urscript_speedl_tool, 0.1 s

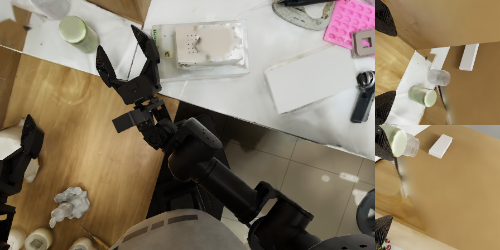R -128 544 167, -42 -2 91, 85 -38 38, 92. L -338 499 -21, -14 59 79, 98 -1 19, 92. Camera 710, 7 99 -8, 100 -7 0

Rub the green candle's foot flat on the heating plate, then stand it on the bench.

speedl(in_tool([-0.114, -0.246, 0.032, 0.47, 0.07, 0.74]), a=5) # right
rq_move(0) # right
speedl(in_tool([0.000, 0.000, 0.000, 0.00, 0.00, 0.00]), a=5) # left
rq_move(0) # left
